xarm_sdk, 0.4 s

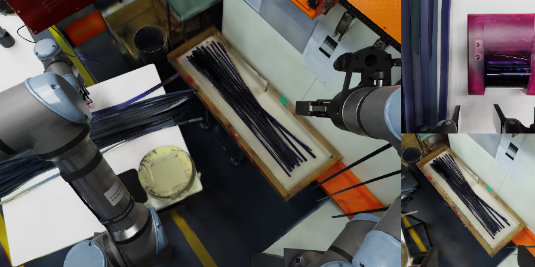R 369 -227 512, 47 3 -88, 3 -100 -2, 88. L 598 546 62, 0 0 -100, 89 46 0, 40. Camera 77 -1 1072, 36 6 -93, 8 -100 -4
right.set_servo_cartesian([369.1, -227.4, 512.4, -179.0, -28.2, 1.1])
right.set_gripper_position(850)
left.set_servo_cartesian([598.4, 546.4, 62.2, -179.7, 0.1, 117.4])
left.set_gripper_position(391)

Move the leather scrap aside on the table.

left.set_servo_cartesian([599.5, 544.7, 70.0, -179.7, 0.1, 117.4])
left.set_gripper_position(393)
